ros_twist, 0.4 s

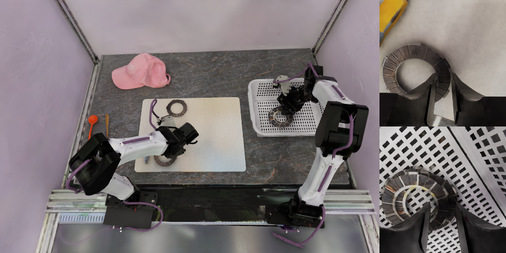R 442 -298 30, 25 42 -87, 86 -51 0, 35. L 210 169 25, 44 24 -87, 44 -90 -3, 20. Camera -133 5 945, 44 10 -89, 11 -99 -6

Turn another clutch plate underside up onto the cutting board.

right_twist: {linear: {x: 0.000, y: 0.000, z: 0.000}, angular: {x: 0.00, y: 0.00, z: 0.00}}
right_gripper: {position: 0.000}
left_twist: {linear: {x: 0.000, y: 0.000, z: 0.000}, angular: {x: 0.00, y: 0.00, z: 0.00}}
left_gripper: {position: 0.036}
